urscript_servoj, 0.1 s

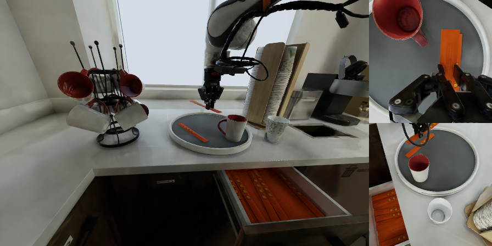R joints 9 21 -2 -93 0 114 9, 654 80 173, -3 -1 -100, 5 100 -1, 20. Camera 268 490 336, 74 -52 -42, -56 -83 3
servoj([0.1520, 0.3718, -0.0360, -1.6241, 0.0080, 1.9862, 0.1576])
rq_move(195)

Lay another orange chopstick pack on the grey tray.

servoj([0.1483, 0.4939, -0.0245, -1.5163, 0.0044, 2.0702, 0.1040])
rq_move(255)
